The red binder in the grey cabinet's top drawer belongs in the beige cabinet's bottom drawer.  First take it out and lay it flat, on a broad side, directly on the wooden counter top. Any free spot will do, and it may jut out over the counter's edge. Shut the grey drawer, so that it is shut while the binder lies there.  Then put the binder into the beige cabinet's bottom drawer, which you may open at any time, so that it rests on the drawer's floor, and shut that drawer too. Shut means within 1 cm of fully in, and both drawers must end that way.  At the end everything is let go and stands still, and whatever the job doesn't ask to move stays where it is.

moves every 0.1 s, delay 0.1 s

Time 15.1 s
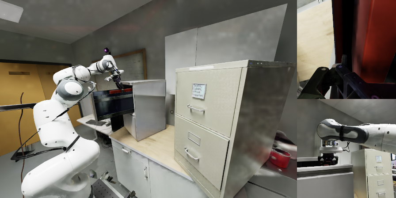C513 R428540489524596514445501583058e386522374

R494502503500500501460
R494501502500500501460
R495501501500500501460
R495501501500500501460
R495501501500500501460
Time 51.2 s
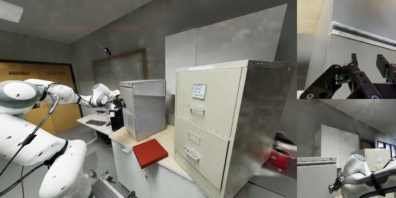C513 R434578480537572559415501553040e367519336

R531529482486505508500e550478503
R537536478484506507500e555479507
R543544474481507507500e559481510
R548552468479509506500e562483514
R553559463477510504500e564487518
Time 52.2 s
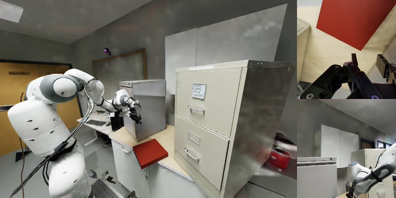C513 R479616443541591496431534564040e406511346

R572565432469511486500e554513541
R573558429468510483500e550517543
R573549430469508480500e545520544
R573539433470505477500e540523544
R572528437471502475500e535525544
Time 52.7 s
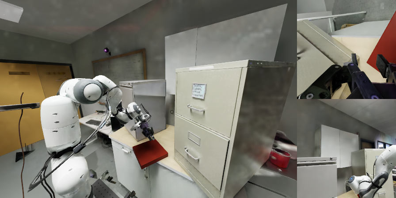C513 R509635410555570455450571550040e423516358

R568518443472500474500e529526543
R564508451473497473500e524527542
R560500460475495473500e520527540
R555493470477493474500e516527538
R548489479480491476500e512525535
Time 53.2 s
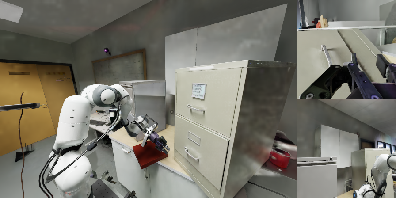C513 R531636389569535437474594523040e432523369

R542487487482490478500e508523531
R534487494485490481500e505521527
R527489500488490484500e503518523
R519492505491490487500e501514519
R512496508494491491500e499510514
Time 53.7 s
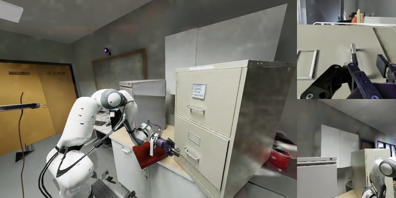C513 R546629381578504438496600502040e436530377

R505500510497493495500e498507510
R501503511499494497500
R499504512500494498500
R498505511500494499500
R498506510500494499500
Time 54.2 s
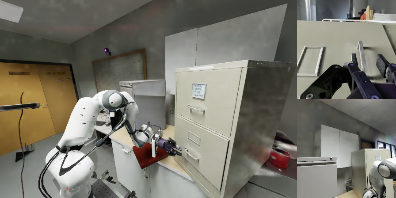C513 R547628382579501439499600500040e436532380

R498506509500495499500
R497506507500496499500
R497506504500497500500
R498504501
R499502499
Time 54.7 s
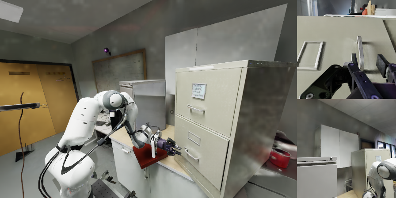C513 R547629384582499442501600499040e436532381

hold
hold
hold
hold
hold
hold
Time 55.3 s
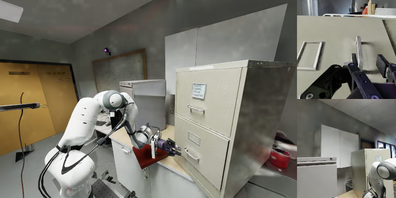C513 R547629384582499443501600499040e436532381

hold
hold
hold
hold
hold
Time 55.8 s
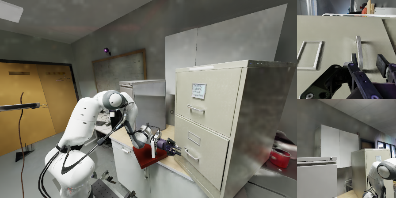C513 R547629384582500443500600500040e436532380

hold
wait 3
R511500494
R521499488500498500500
R530498482
R535498479
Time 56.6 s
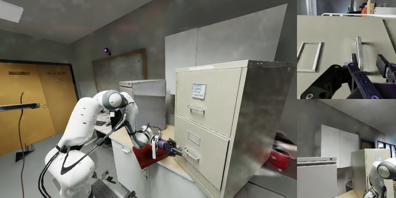C513 R550629381583500444500600499040e437532379

R532499481
R530499486
R524499492
R520500497
R515502500
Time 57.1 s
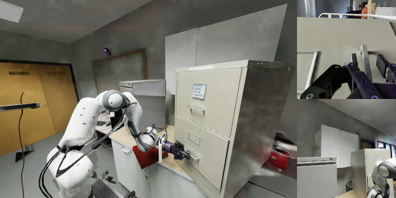C513 R559628373583501444499600500040e440532377

R512503502
R510503503499500499460
R509503504499500499460
R508504504499500499464
R508504504499500499474
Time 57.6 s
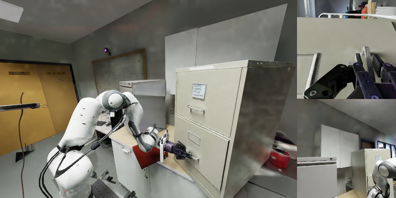C513 R560628373583502444498600501013e441532376

R508503504499500499484
R508500504499500498490
R508500504499500498490
R508500504499500498490
R508500504
R508500504
R508500504
R508500504
R501500501
R495500498
R484500492
R474500487
R461500481
R448500475
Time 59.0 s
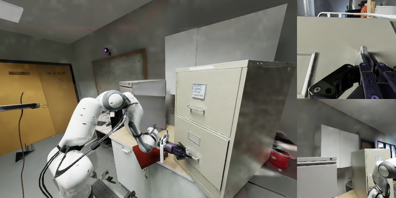C513 R559628372584501445499600500010e440530376

R438500470
R432500467
R429500465
R429500465
R429500465
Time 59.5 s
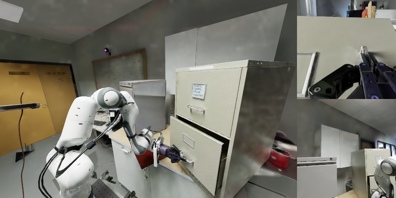C513 R546628366584500445500600499010e436526372

R430500466
R430500466
R430500466
R430500466
R430500466
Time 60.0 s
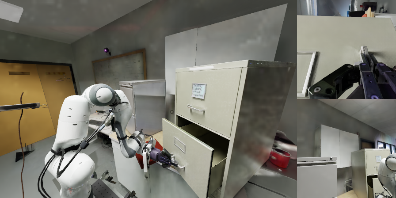C513 R531628358584499446500600499010e430521367

R429500466
R429500466
R433500467
R437500469
R447500474
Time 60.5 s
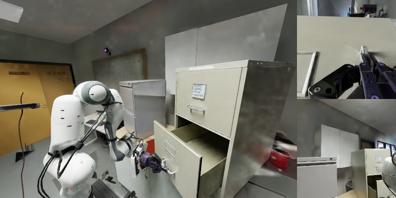C513 R513628350584499445500600499010e425517361

R455500478
R465500483
R472500487
R477500489
R479500490
